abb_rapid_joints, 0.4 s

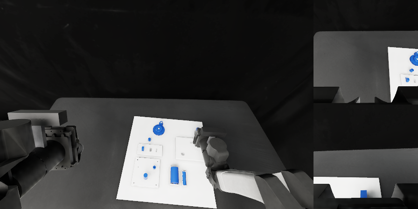R joints 7 118 43 60 11 3, 490 -225 24, 97 -9 -25, -9 -100 0, 31. L joints 0 72 72 -40 0 1, 341 248 235, 76 -1 -64, -2 -100 0, 27. Camera 187 33 632, 63 -6 -77, -5 -100 4
T_ROB_R: MoveAbsJ [6.8,118.0,43.5,60.2,11.4,2.8], vmax, fine, tool0;
T_ROB_R: g_MoveTo 31.4;
T_ROB_L: MoveAbsJ [-0.1,71.7,71.8,-40.0,0.5,0.6], vmax, fine, tool0;
T_ROB_L: g_MoveTo 27.1;

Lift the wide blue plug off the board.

T_ROB_R: MoveAbsJ [6.6,118.5,43.8,60.6,10.2,2.4], vmax, fine, tool0;
T_ROB_R: g_MoveTo 31.2;
T_ROB_L: g_MoveTo 26.8;
